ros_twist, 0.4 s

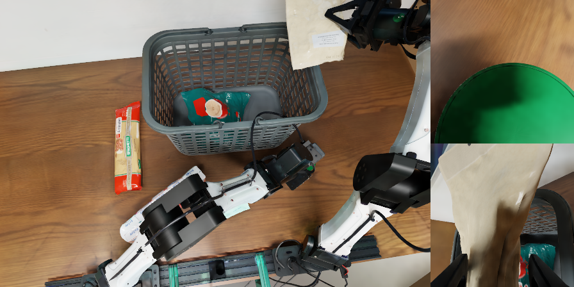R 455 -312 396, 70 56 -45, 1 -64 -77, 46. L 255 -287 43, 32 -67 -67, -90 -43 1, 67. Camera 21 -1 830, 39 -5 -92, -13 -99 0

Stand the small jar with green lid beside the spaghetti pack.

right_twist: {linear: {x: -0.002, y: 0.145, z: -0.007}, angular: {x: -0.10, y: 0.08, z: 0.15}}
right_gripper: {position: 0.003}
left_twist: {linear: {x: -0.002, y: 0.003, z: 0.067}, angular: {x: 0.04, y: 0.03, z: -0.02}}
left_gripper: {position: 0.027}
